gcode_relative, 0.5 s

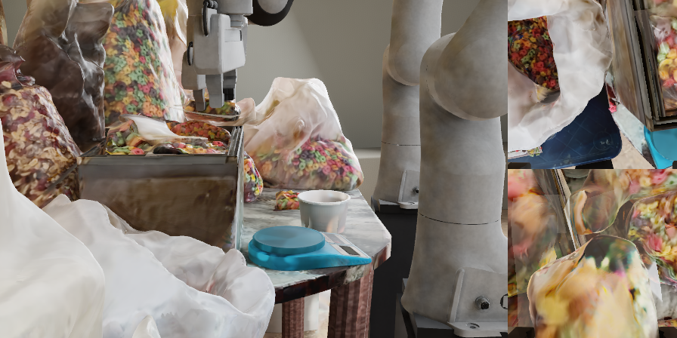R 432 -86 261, 1 -1 -100, -18 -98 1, 67. L 332 310 312, -2 -1 -100, -1 -100 1, 78. Camera 184 1150 386, 12 -97 -21, -99 -12 0

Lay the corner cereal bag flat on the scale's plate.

T1 G91 G1 X-0.2 Y-0.4 Z2.6 A0.2 B-0.1 C0.1 S65.2
